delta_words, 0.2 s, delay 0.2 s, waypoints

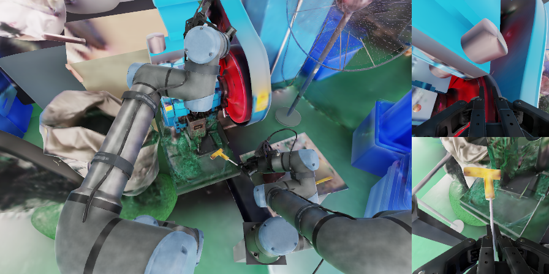R 161 878 402, -70 68 22, 50 26 82, 5. L 69 456 660, 24 56 79, 59 -73 34, 12. Camera 1055, 1 84 54, 100 -1 0

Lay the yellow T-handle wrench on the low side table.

R right 20 away 30 tipaway 0 close 5 L away 1 tipaway 0 close 1
